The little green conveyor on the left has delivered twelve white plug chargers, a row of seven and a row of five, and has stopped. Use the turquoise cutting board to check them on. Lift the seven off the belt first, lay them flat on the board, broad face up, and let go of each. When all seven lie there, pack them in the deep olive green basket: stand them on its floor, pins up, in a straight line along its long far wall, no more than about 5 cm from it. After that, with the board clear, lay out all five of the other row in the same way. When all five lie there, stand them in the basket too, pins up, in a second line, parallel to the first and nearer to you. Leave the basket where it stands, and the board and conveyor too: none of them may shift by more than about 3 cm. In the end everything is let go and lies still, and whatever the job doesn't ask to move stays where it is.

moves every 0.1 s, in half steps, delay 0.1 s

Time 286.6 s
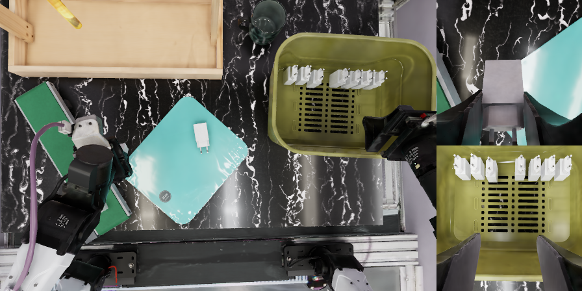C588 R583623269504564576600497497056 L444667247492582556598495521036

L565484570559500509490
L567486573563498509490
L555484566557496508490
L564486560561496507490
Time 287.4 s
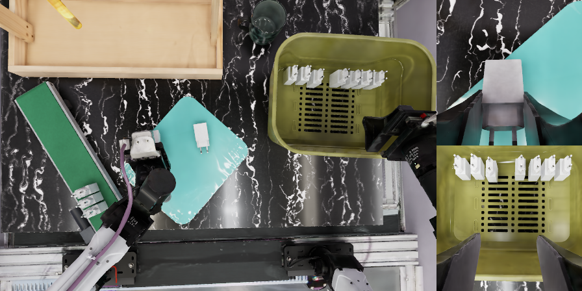C588 R583623269504564576600497497056 L464678254491556582599501510036

L573462533573494506490
L576468518571494507490
L562464513566492502490
L548454512562488494490
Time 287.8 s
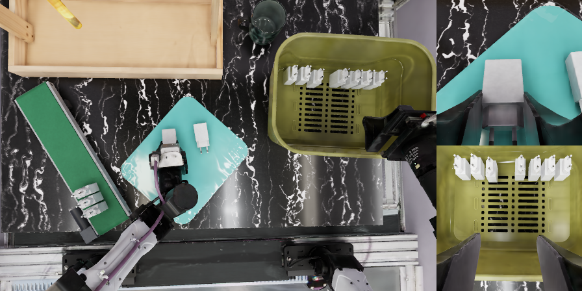C588 R583623269504564576600497497056 L475684254491535593599509506036

L527446512551486489490
L513456512536486488490
L505462513528488486490
L505474511520490487490
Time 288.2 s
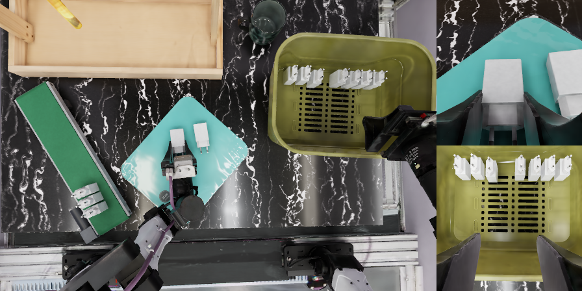C588 R583623269504564576600497497056 L478684255489520597599507510036

L506486509514492491490
L506488509513494493490
L510486508512496491490
L510486510512496491490
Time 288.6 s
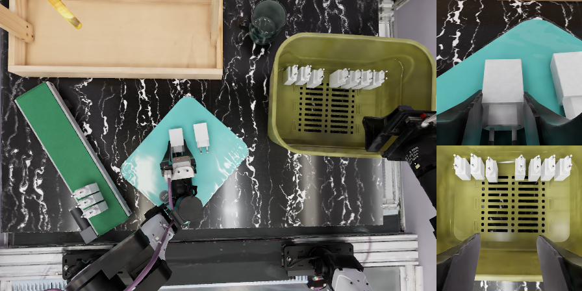C588 R583623269504564576600497497056 L477686255488518598599506511036

L510492508509496494490
L510494508507496496490
L510494506506498499490
L510492506
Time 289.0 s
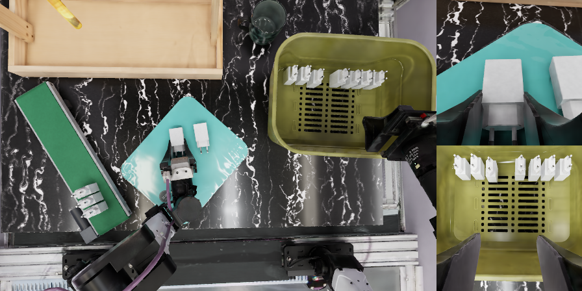C588 R583623269504564576600497497056 L477686256487516598599502512036

L509492504
L509492504
L509492504
L507492505
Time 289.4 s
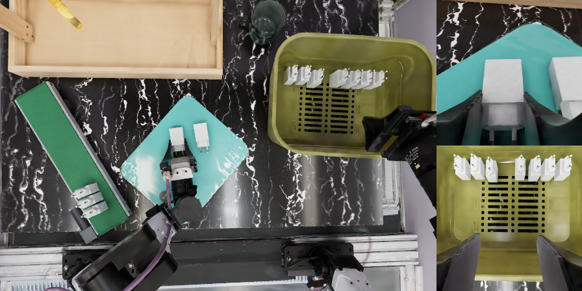C588 R583623269504564576600497497056 L477686256487515598599503513036

L507494503
L504494501
L504494501
L502494500
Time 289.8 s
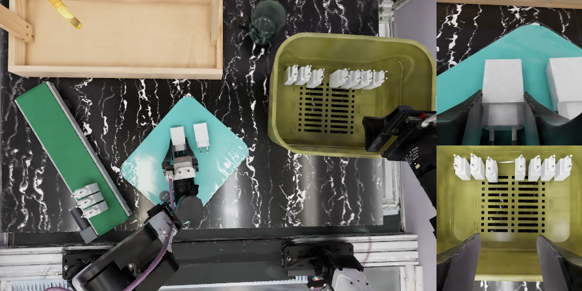C588 R583623269504564576600497497056 L478686256487515598599504512036

L500494500
L500494502
L500494502
L500496502
L500496502
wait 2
